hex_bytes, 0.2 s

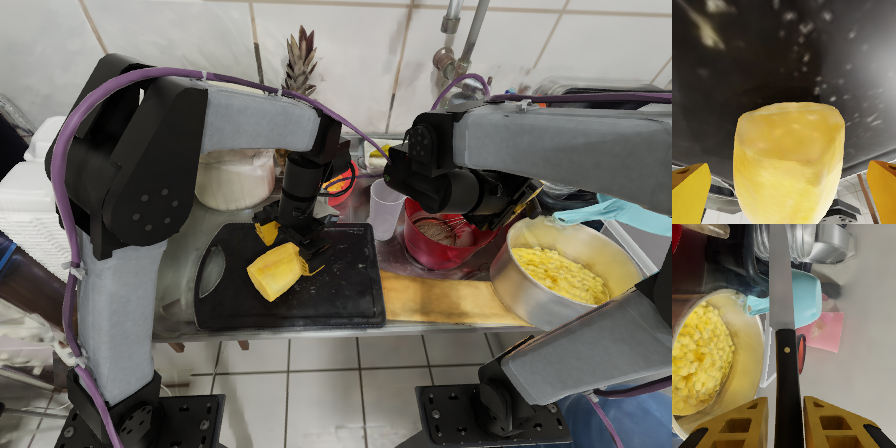R 297 314 342, 89 31 33, 29 -95 14, 15. L -69 467 333, -19 96 -22, 76 0 -65, 88. Camera 532, 3 75 66, 100 -4 0

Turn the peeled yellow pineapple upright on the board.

800800800800800800FFF8018048108247B77F30AD
